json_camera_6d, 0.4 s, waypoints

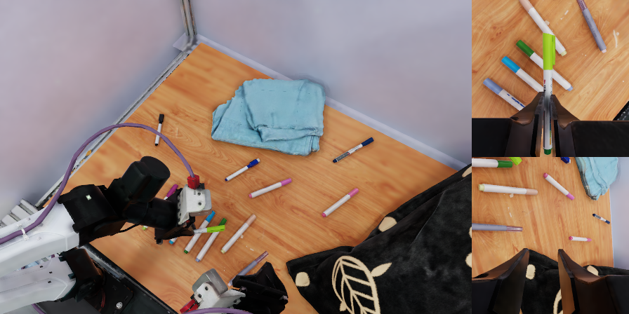R 46 221 579, -12 -53 84, 54 -74 -40, 32. L -99 162 674, 70 33 63, 14 81 -58, 9. Camera 772, -1 -43 -90
{"right": {"position": [0.046, 0.221, 0.579], "rotation": [-0.834, -0.403, -0.377, 0.539, -0.744, -0.395], "gripper": 0.032}, "left": {"position": [-0.099, 0.162, 0.674], "rotation": [0.696, -0.492, -0.523, 0.137, 0.806, -0.576], "gripper": 0.009}}

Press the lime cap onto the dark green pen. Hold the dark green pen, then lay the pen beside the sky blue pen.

{"right": {"position": [0.047, 0.229, 0.579], "rotation": [-0.836, -0.407, -0.368, 0.536, -0.752, -0.385], "gripper": 0.032}, "left": {"position": [-0.153, 0.129, 0.716], "rotation": [0.463, -0.786, -0.411, 0.732, 0.600, -0.323], "gripper": 0.000}}
